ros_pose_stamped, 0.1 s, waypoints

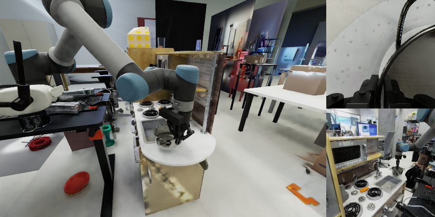R 655 -389 70, -4 8 -100, -51 86 9, 6. Camera 481 -802 405, 24 89 -39, 97 -26 0
pose: {position: {x: 0.6549, y: -0.3888, z: 0.0701}, orientation: {x: 0.266, y: -0.963, z: -0.042, w: 0.011}}
gripper: {position: 0.0061}

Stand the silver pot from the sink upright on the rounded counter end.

pose: {position: {x: 0.6507, y: -0.4234, z: 0.0703}, orientation: {x: 0.242, y: -0.969, z: -0.043, w: 0.010}}
gripper: {position: 0.0000}
